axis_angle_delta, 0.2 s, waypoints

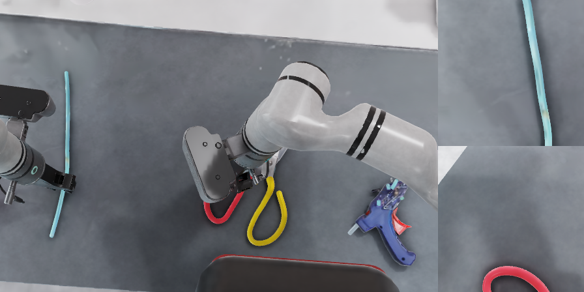R 234 96 21, -16 33 -93, 90 43 0, 27. L 201 386 18, -12 5 -99, -11 -99 -4, 25. Camera 143 -3 869, 16 13 -98, 6 -99 -12

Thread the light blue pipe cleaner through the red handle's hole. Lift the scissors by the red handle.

right position: 0.0 0.0 -0.4; rotation: 0.72 -0.01 0.70 0.7; gripper: 1.8
left position: -0.1 0.0 -0.4; rotation: -0.99 0.02 -0.16 0.4; gripper: 1.4
